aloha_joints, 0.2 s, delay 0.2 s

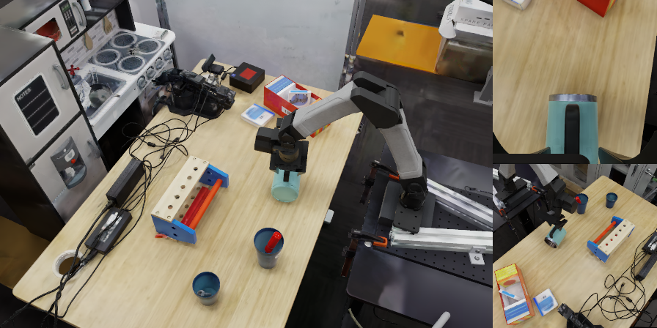R joints 7 120 75 -43 30 83, 372 -1 118, 8 -49 -87, -98 -22 3, 60. Camera 170 835 1178, 24 -59 -77, -93 -37 -1
[0.121, 2.095, 1.309, -0.758, 0.519, 1.456, 0.81]

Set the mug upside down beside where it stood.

[0.269, 2.172, 1.288, -0.753, 0.876, 1.660, 0.73]
